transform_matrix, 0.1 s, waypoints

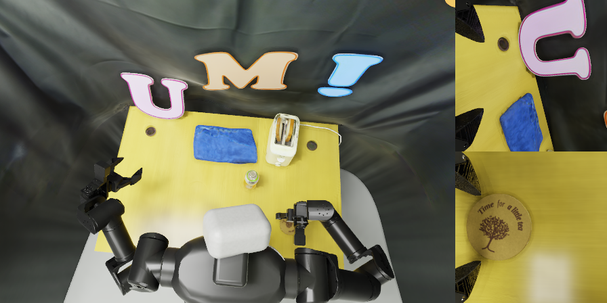R 227 -288 -1, 1 0 -100, 0 100 0, 92. L 381 442 250, 76 -32 -56, -39 -92 -1, 92. Camera 60 15 1384, 34 2 -94, 8 -100 1
right matrix: -1.000 0.000 0.006 0.227 0.001 1.000 0.005 -0.288 -0.006 0.005 -1.000 -0.001; gripper: 0.092
left matrix: 0.516 -0.392 0.762 0.381 -0.229 -0.920 -0.318 0.442 0.826 -0.011 -0.564 0.250; gripper: 0.092

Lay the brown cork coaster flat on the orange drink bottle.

right matrix: -1.000 0.001 0.000 0.222 0.001 1.000 0.005 -0.286 0.000 0.005 -1.000 -0.003
